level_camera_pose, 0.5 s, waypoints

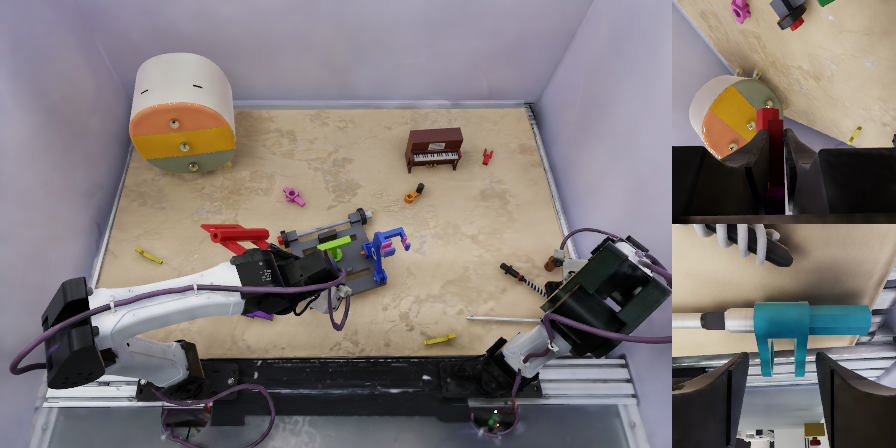R 498 939 255, 2 99 -15, 100 -3 -6, 55. L -117 786 373, -1 74 67, -40 61 -69, 12. Camera 966, 0 87 49, 100 0 0
R624735314502599485600497494055 L471696343499574567460561431012

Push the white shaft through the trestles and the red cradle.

R624735313502599486600498494051 L471696343499574567460561431000
